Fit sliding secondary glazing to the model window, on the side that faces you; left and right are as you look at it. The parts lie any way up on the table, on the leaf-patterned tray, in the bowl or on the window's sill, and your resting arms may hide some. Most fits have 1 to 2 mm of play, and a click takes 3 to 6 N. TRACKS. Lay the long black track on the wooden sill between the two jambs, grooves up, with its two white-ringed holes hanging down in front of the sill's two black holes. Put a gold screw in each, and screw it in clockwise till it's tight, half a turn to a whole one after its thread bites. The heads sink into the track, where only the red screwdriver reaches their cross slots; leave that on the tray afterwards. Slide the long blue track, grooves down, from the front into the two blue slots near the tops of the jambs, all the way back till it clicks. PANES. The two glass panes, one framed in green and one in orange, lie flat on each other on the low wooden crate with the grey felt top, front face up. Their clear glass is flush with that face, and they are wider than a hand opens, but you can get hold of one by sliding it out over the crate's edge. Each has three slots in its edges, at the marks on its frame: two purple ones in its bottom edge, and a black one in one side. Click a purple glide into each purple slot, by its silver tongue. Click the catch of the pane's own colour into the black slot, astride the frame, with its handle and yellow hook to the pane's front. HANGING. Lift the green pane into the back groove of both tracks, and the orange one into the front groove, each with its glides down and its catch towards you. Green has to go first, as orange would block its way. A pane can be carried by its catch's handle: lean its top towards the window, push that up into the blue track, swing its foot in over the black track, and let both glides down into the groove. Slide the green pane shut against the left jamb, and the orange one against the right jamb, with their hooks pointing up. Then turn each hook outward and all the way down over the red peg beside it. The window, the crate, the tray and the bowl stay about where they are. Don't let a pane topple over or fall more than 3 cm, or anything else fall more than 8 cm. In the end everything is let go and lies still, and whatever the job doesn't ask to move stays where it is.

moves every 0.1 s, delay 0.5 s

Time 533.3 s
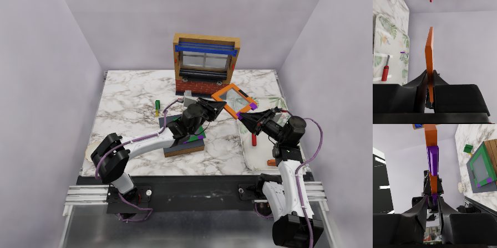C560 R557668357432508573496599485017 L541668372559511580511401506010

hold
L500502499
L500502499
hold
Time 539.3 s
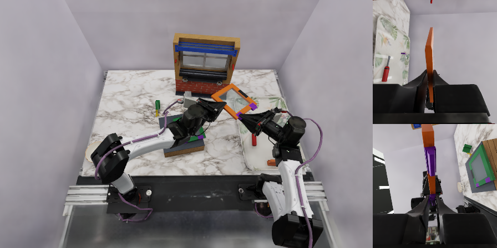C560 R557669357432509573496599485010 L541668372557512581511401506010

L495502506500497501491
R505500494 L490504512500494502491
R510500489 L490504511500494502491
R519501479499500499500 L491503510500495502491
R526501470499500499500 L491504510500495502491
R525501465498498499500 L493504508500496502491
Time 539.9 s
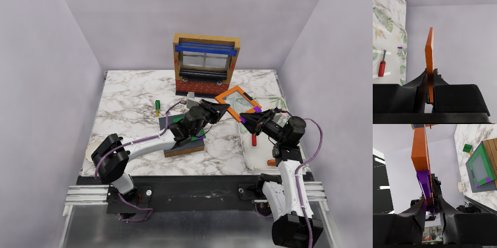C560 R557669357432509573496599484021 L544667368562511578509401506010

R523506471493499498513 L495503504500497502491
R520509479488501497513 L498503501
R519516490483504497510 L500503499
R518524497479507498500 L501503498
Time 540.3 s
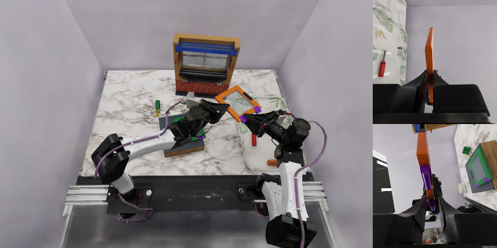C560 R563669355436509576495598484021 L543667369561511578509401506010

R517527500479509497500 L501503498
R519525502479512494500 L501503498
R522522504480514492500 L501503498
R525521504480515491500 L501502498
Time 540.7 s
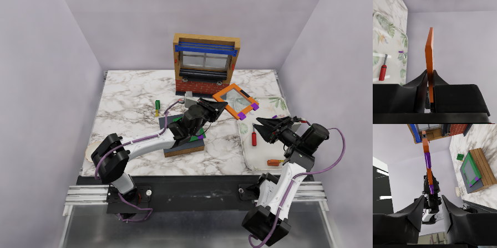C560 R574669350444516581497598478033 L542667371558510581509401506010

R527523503479515491500 L501501498
R528525502478515491500 L501501498
R528527499476514492500
R528528496475513492500
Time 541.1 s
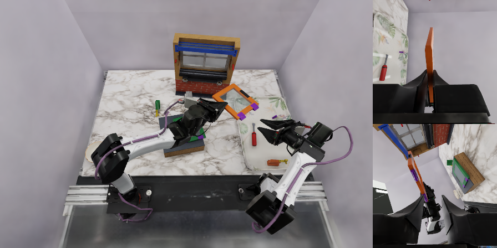C560 R580676351452534580494590458034 L542667371558511581510401506010

R527530490474512492500
R526531486474511492500
R523533479474508491500
R521534475473506491500
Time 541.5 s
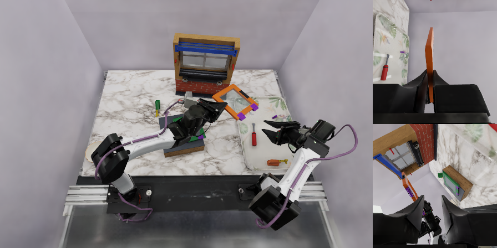C560 R588684353467554577494581441034 L542668371558512581511401507010

R520536470473504491500
R518536467472502491500
R513525474480501493500
R513527472479500493500
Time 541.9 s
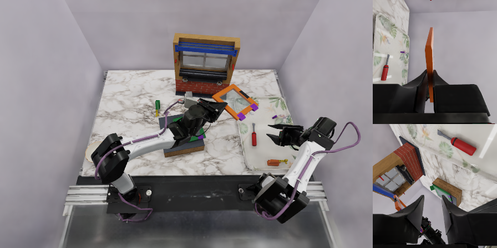C560 R596693351479574564490564423034 L542668371558512581511401506010

R513530469477501494500
R510526473481500496500
R508528471479500496500
R508526472480500496500
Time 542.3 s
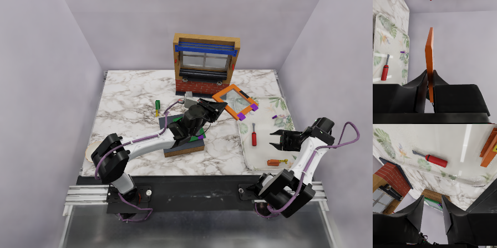C560 R601704345487589544491544410034 L542668371558512581511401506010

R507526472480500496500
R505520478484500498500
R504516480487500498500
R504513483488499498500
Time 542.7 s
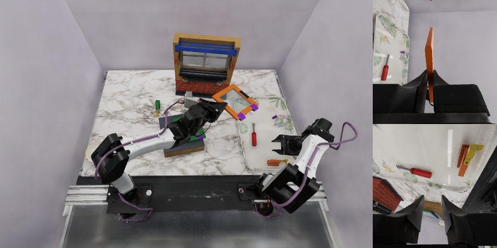C560 R605711339493596529492528404034 L542668371558512581511401506010

R503514483489499498500
R503513484489499498500
R502512485490499498500
R503510487491499498500
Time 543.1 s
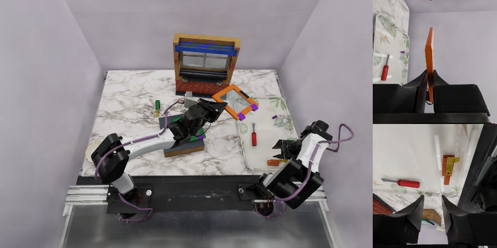C560 R608717334496599514491514401034 L542668371558512581511401506010

R502510487491499499500
R501510487491499499500
R500508489493499499500
R499505491494499499500
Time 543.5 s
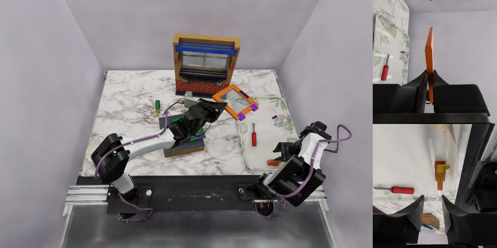C560 R609720331498600506491506401034 L542668371558512581511401506010

R499503492496499500500
R498503493496499500500
R498502493496499501500
R498502493496500501500
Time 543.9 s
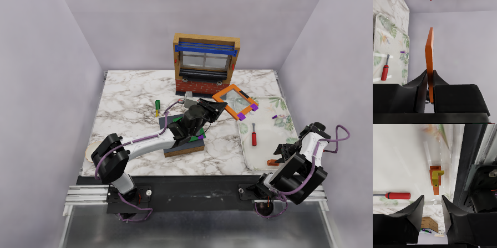C560 R610723329500600500491500400034 L542668371558512581511401506010

R497502494497499501500
R497501495
R497501496
R498500498
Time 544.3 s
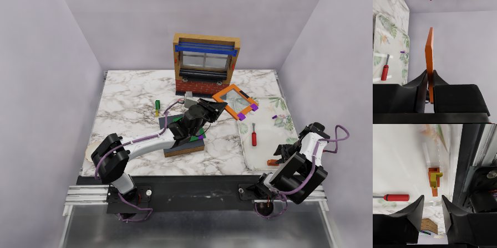C560 R611723328501600499491499400034 L542668371558512581511401506010

R498499498
R499499499
hold
hold
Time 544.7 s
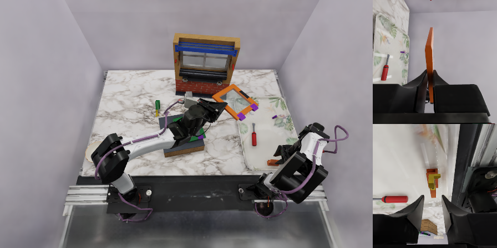C560 R611724328501600497491497400034 L542668371558512581511401506010

hold
hold
R500507501
R499513501
R500517501501500500500
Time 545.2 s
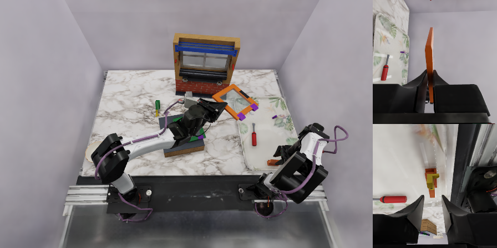C560 R610724327501600497492497400034 L542668371558512581511401506010

R502516504
R504514506504501499500
R505511507504501499500
R504510506503501499500
R504510507503500500500
R503511507
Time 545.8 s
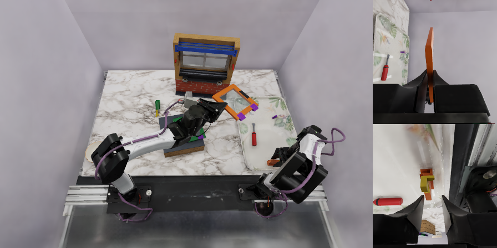C560 R609727325499600495492494400034 L541668371558512581511401506010

R503511506
R502507506
R503504506503501500500
R502503506503501500500
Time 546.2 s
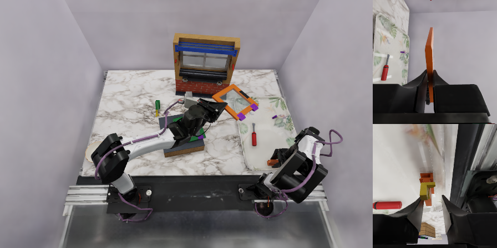C560 R609730325500600496493496400034 L541668371558512581511401506010

R502503505
R501502505
R501502504
R501501503
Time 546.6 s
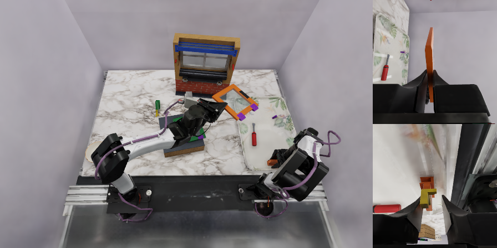C560 R609732326499600495493495400034 L541668371558512581511401506010

hold
hold
hold
R499500499500500500466
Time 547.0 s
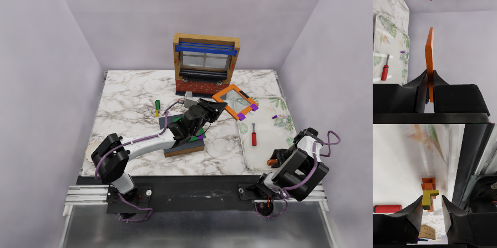C560 R609733326500600497493497400034 L541668371558512581511401506010

R499500499500500500466
R500500499500500500479
R500500499499500500490
R500500499499500500490
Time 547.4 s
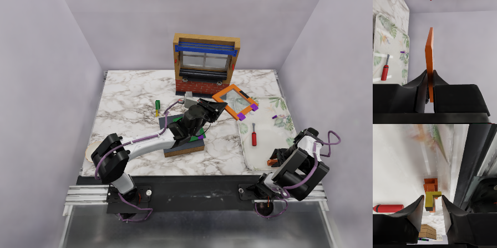C560 R609733327499600498493498400034 L541668371558512581511401506010

R500500499499500500490
hold
hold
hold
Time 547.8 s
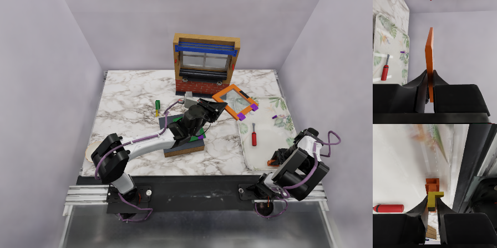C560 R609733327499600498492498400012 L541668371558512581511401506010

hold
R499485500500499499490 L498504500504504501491
R499470500 L495508500508508502491
R499468501 L496508499509509503491
R497461508503492497490 L494505500512511503491
R491461512504485497490 L495499498515514502491
R486464517504478497490 L496501495518517502491
R486467520506475496490 L496504494519518503491
R485472520506474496490 L497504493520519503491
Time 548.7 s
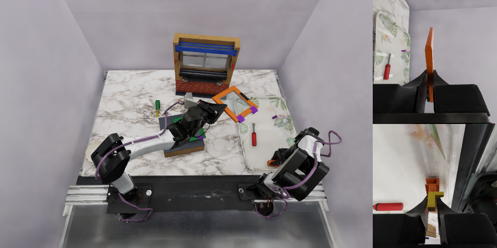C560 R609730327498600498492497400012 L541671370561511579513401504010

R485473520507473496490 L498506493520520504491
R486472522508473496490 L499511493519520505491
R487472523508473496490 L499516493519520506491
R486473523508473497490 L501514493514516505491
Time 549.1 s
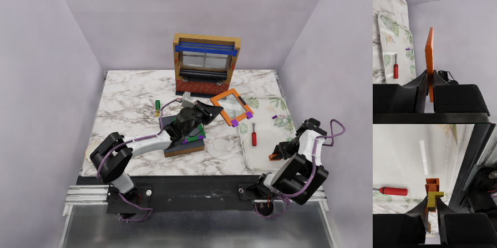C560 R607721332501600501506501400012 L538675371569506572516402493010

R485474523508473497490 L502510494510511503491
R485475523507472497490 L503506495506506502491
R485475524507472497490 L503505498503504501491
R485474525507472497490 L502508501
